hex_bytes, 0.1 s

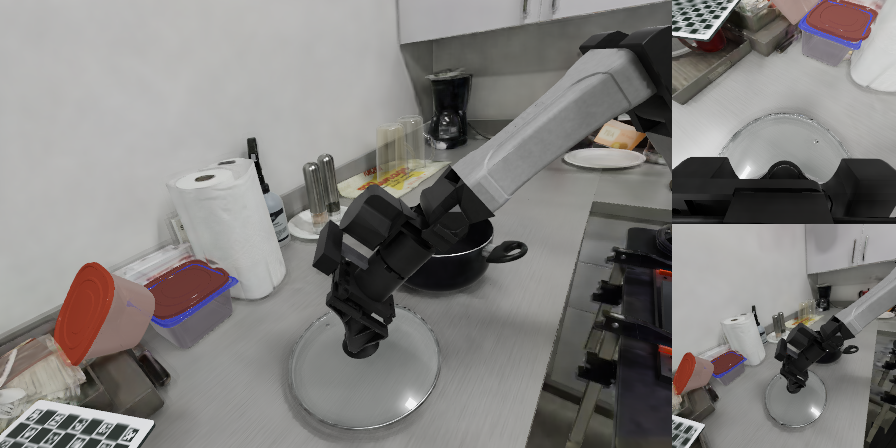R -20 389 381, -69 73 5, 7 -1 100, 42. Camera 466, -6 44 89, 99 13 0

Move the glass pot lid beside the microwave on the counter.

8058137AF7E87DB814FFF
